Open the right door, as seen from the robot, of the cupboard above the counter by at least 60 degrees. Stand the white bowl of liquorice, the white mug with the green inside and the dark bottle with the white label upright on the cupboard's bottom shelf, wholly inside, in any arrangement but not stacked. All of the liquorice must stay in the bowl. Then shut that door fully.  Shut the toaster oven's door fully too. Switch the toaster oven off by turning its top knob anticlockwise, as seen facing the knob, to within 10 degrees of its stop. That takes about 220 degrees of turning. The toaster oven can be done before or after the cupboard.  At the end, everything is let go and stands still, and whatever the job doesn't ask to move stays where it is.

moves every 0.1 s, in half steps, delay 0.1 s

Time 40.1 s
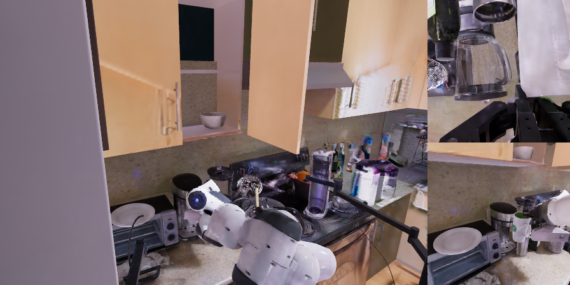C516 R488644539501541591401489506009e534604379

R512308532494474501491
R511302537494472501491
R513298540496472501491
R516296544498470500491
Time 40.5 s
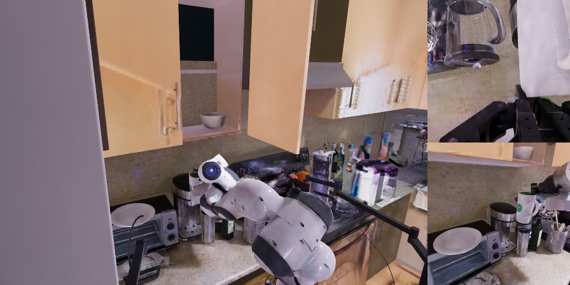C516 R491620541491541591401489495009e547594382

R518294545498470498491
R519292547500470498491
R521290549500468498491
R521288551500468500491
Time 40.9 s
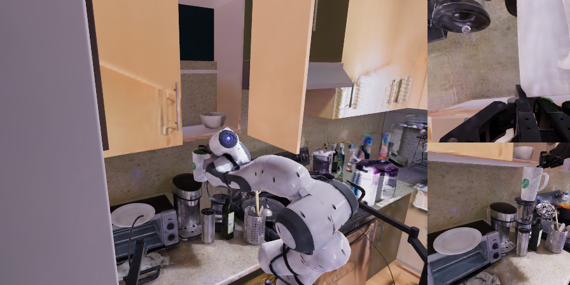C516 R496588545478540589403490480009e565585390

R524288553500466500491
R524288555500464500491
R522298555500464500491
R520306555498464498491
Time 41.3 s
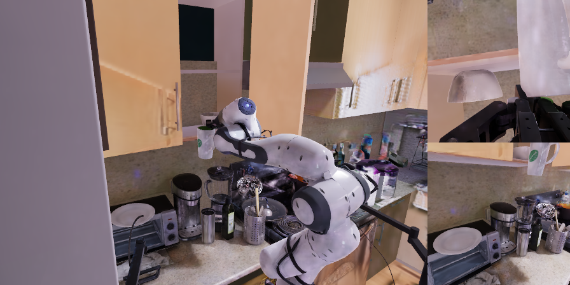C516 R501560549464540584407490465009e576580401

R515344550495466497491
R511378547495468495491
R501420540497478496491
R496448535498488498491
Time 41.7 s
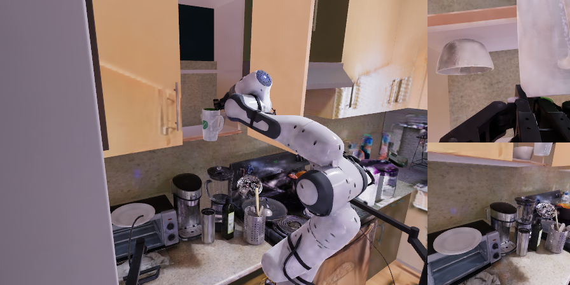C516 R505543552453543577413491452009e581577411

R493466530500494500491
R494472523
R500474520
R504474520
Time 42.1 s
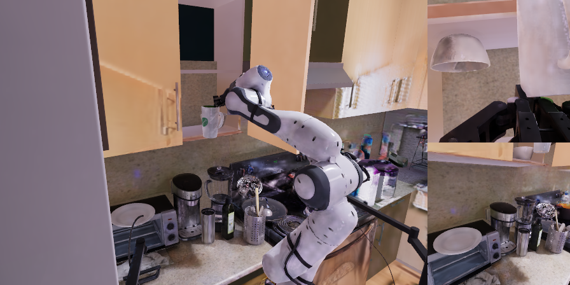C516 R503542553452544575414491450009e580576415

R505474517
R504480513
R501486506
R498494500
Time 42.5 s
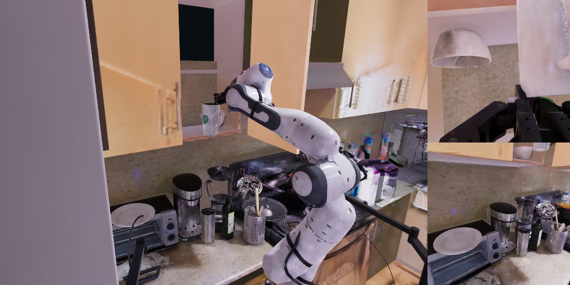C516 R504539556451544575414491449009e580575417

hold
hold
R502502498
R502502498
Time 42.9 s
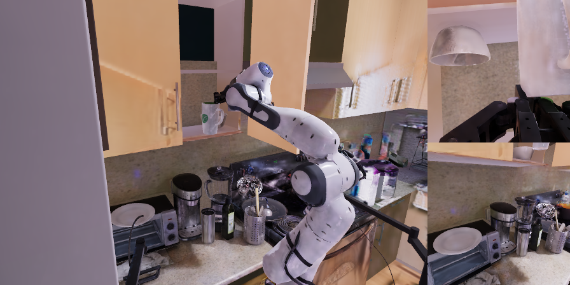C516 R503538556451543575414491449009e579575419

R502502498
R471508532
R441514566
R408514600
R385508627
R374500637
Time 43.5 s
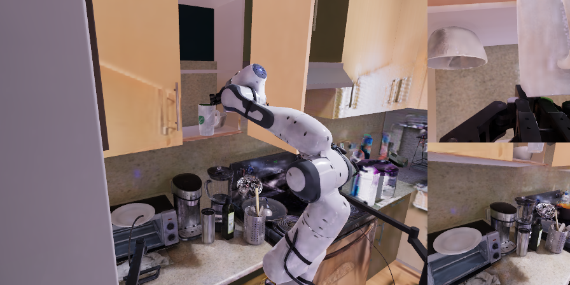C516 R497541562450545574415491448009e575574424

R373494639503504504491
R381488629505504505491
R390484622507506505491
R400484608507506505491
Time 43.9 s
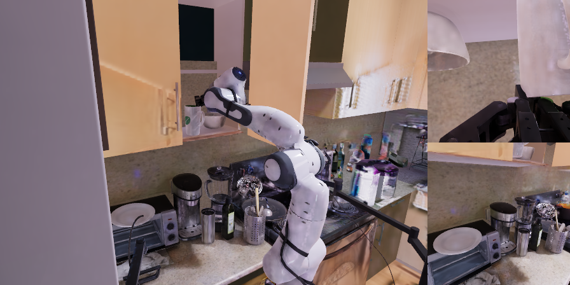C516 R477545581449546573416491447009e562575445

R408486598507506503491
R427494578504506501491
R444502563502508502491
R467506545502508502491
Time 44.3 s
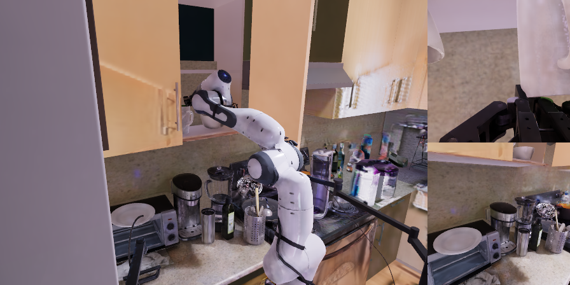C516 R465545591448544573416491446009e553579457

R481514532500508500491
R494514521500508500491
R499514516500506498491
R502514514500506498491
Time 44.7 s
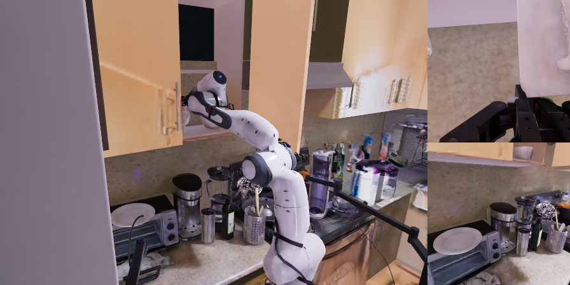C516 R461545594448543574416490447009e549582462

R502514514500506498491
R502514512500506498491
R502514514500506498491
R502514512
R502514512
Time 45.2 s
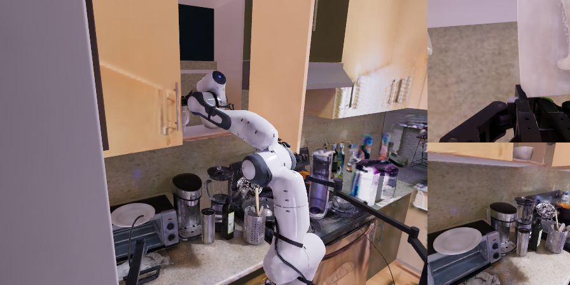C516 R461545595450543575415491448009e549582463

R502514510
R501514508
R501514508
R503514506
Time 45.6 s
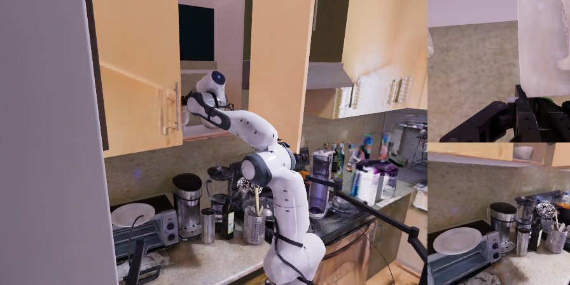C516 R461545595450543575415491449009e549582463

R503514506
R503514506
R503514506498500498524
R503514506498500498524
R503514506498500498523
